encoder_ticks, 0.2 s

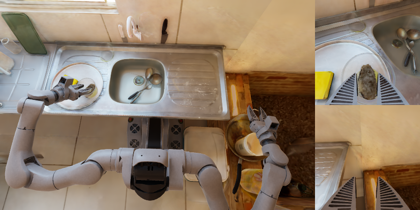R joints -155 -22 89 -139 74 -45 17, 317 -578 462, 87 -11 -47, -13 -99 0, 53. L joints 155 72 -88 -118 -64 66 -36, 429 439 422, 56 -26 -79, -42 -91 0, 50. Camera -16 -23 1402, 34 1 -94, 4 -100 0
284,1802,3058,467,2893,1539,2241,53,3812,2869,1044,708,1320,2794,1643,50

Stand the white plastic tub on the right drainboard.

283,1841,3034,456,2863,1553,2248,55,3813,2869,1004,706,1330,2823,1610,49
